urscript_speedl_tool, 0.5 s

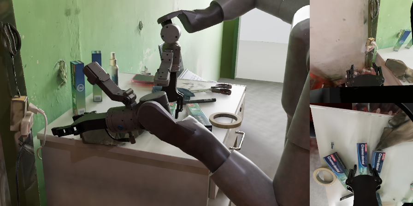R 45 532 1215, -3 98 -17, -98 0 19, 47. L -209 426 904, -85 30 44, 46 0 89, 72. Camera 572, 0 38 93, 100 0 0

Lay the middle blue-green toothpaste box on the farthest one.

speedl(in_tool([-0.004, -0.001, 0.018, 0.00, 0.00, 0.00]), a=5) # right
rq_move(91) # right
speedl(in_tool([0.000, 0.000, 0.000, 0.00, 0.00, 0.00]), a=5) # left
rq_move(0) # left
